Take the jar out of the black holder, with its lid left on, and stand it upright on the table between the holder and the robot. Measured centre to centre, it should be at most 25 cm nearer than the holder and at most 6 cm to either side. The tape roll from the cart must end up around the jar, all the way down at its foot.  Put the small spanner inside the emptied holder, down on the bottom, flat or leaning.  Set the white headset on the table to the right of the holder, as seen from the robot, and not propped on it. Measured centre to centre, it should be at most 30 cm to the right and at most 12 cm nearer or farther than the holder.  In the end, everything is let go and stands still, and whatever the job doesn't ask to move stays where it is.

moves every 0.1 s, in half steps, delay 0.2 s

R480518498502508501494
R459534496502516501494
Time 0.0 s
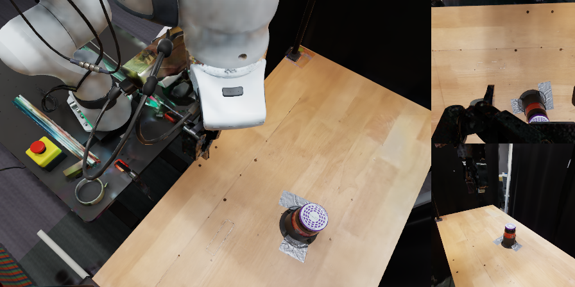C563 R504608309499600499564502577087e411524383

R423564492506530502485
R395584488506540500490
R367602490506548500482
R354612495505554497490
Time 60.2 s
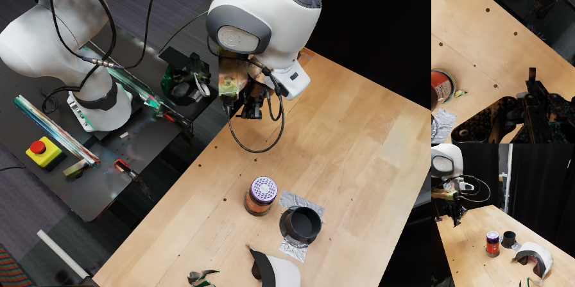C563 R524654349486599500502500600007e434526374

R644508357497532495493
R636514348497530495493
R628520342497528495493
R600536329497522497493
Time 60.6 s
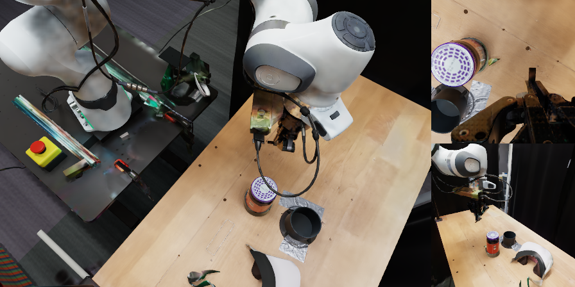C563 R545653327493600503519499598007e449534360

R578550319496518499493
R550572331495512503493
R531586346496506505493
R521596394496502505493
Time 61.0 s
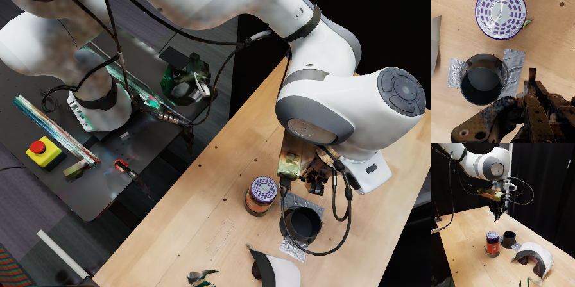C563 R556657306497600503528498596007e459542349

R515598434496500505493
R516584465494498505493
R516568480493498502493
R516556482492498500493
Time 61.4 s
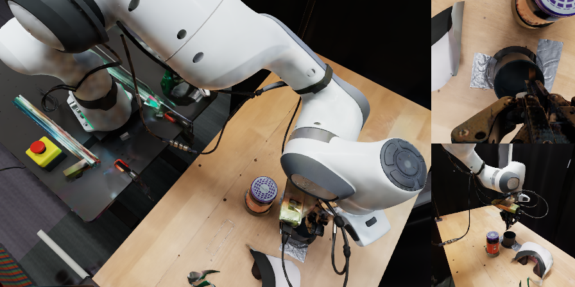C563 R557670291495600505531497595007e465552340

R513550483492498500493
R511548483491498502493
R511550483491498502493
R511552483491498502493
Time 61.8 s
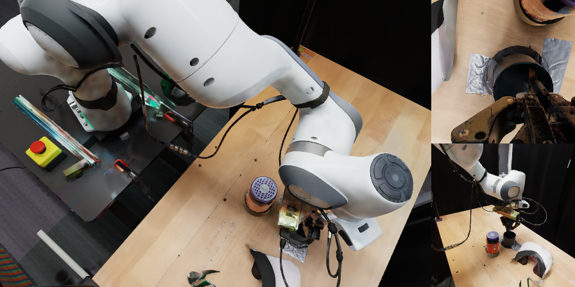C563 R558679291495600506531496595007e468557337

R509554482491498502493
R509550482489498501493
R509546482489498501493
R509542482489498501493
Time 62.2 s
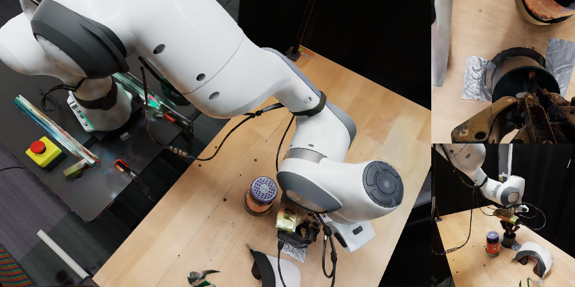C563 R558684291495600506531496595007e469560336

R509540482491500502493
R509530482491500502493
R509522482491500502493
R509516482489500501493
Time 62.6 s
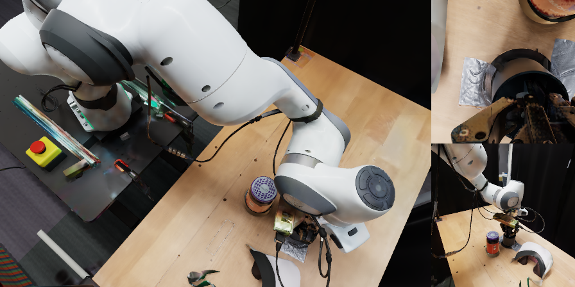C563 R558689291495600506530496595007e471562335

R509512482489498501493
R508510488491500502493
R506508493
R503504497
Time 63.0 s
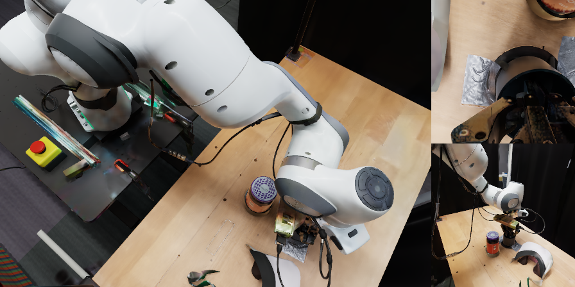C563 R558691290495600504530498595007e472564335

hold
R497500497
hold
hold
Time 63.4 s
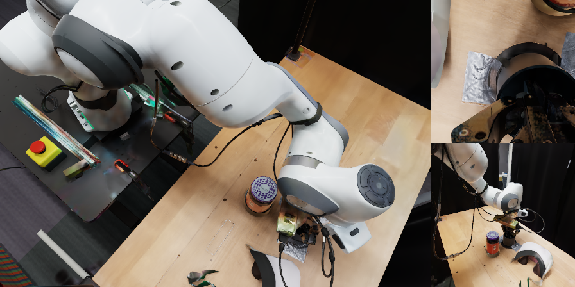C563 R559692289495600502530500595007e473565336

hold
hold
R499498502500500500514
R499498502500500500508
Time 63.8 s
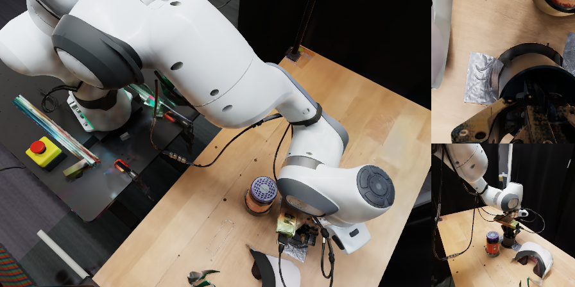C563 R559692289494600501530500595007e473565336

R499498502500500500508
hold
hold
hold
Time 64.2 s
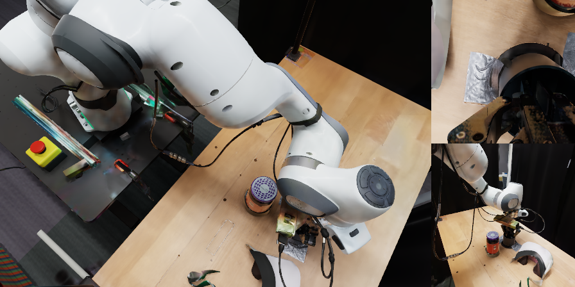C563 R559692289494600501530500595015e473565336

R499478502
R499458502
R499432502
R496412505
R487388509503500503525
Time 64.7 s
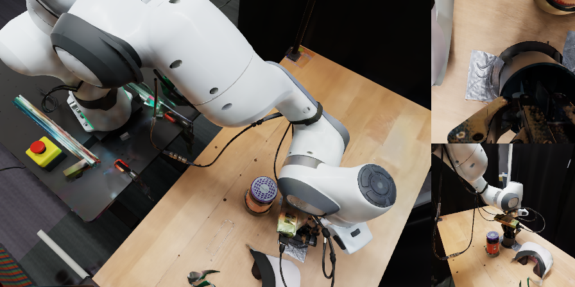C563 R560690288495600501530501595015e472563336

R480370513505500504525
R475364515506500502540
R472364519506500502540
R470392523508500502540
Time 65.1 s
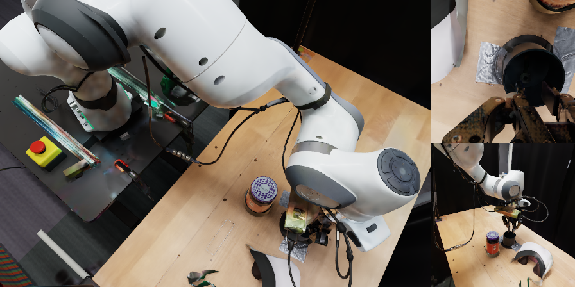C563 R561675287495600499530503595031e469557339

R470418525508498502540
R474456526510498503534
R476482524510498501525
R479498521510498501516
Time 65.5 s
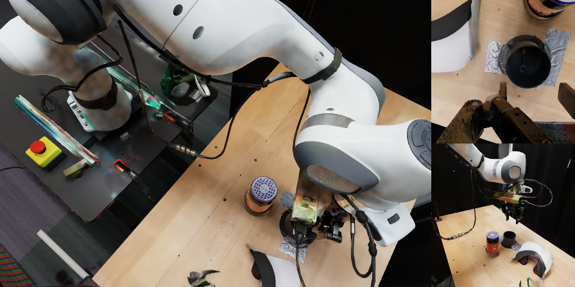C563 R560658287495600498531504595067e464550342

R480502519510496501507
R482500520508496500500
R486496519508496500500
R487494517506498500500
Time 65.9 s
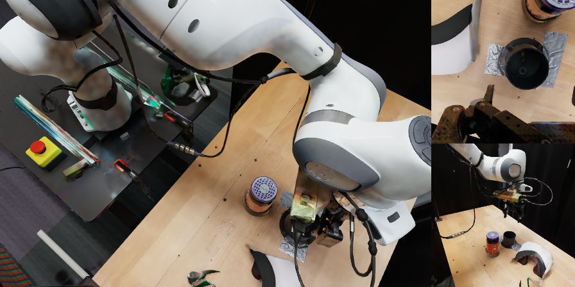C563 R558657287495600499531503595087e463549343

R490492512
R492494506
R495498503
hold
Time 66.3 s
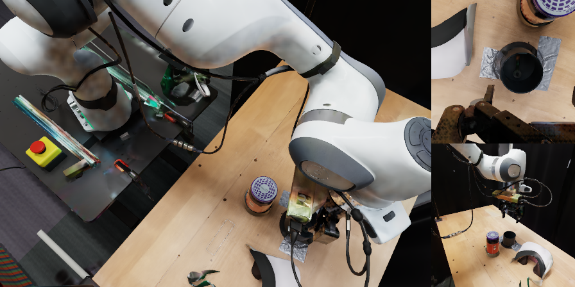C563 R557656289495600501530500595087e462548343

hold
hold
R502502499
R505500497
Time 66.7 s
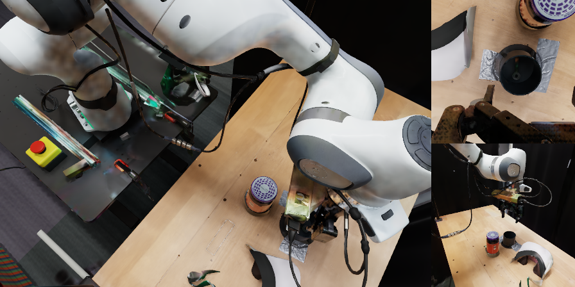C563 R556656290495600502530500595087e462548343

R505500497
R505500497
R505500497
R505500497
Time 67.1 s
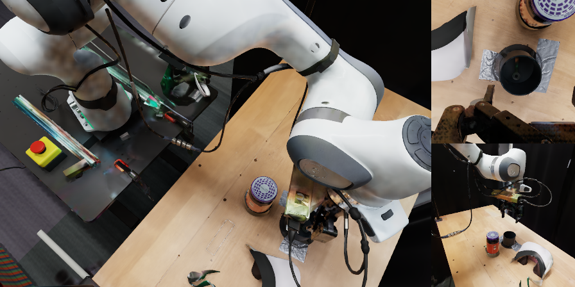C563 R556656290495600502530500595087e462548343

R505500497
R505500497
R505500497
R505500497
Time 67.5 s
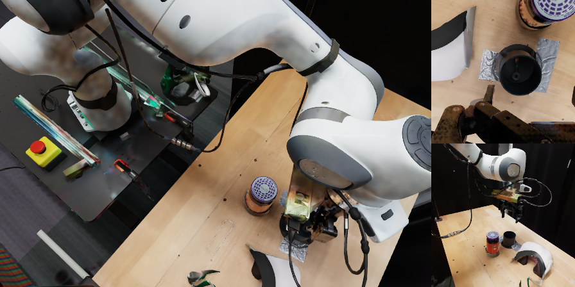C563 R556656290495600502530500595087e462548343

R505500497
R502502499
hold
hold
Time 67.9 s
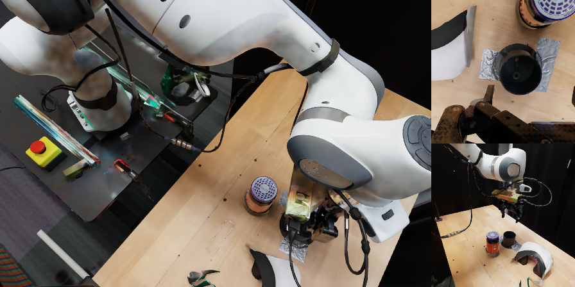C563 R556656290495600502530500595087e462548343

done
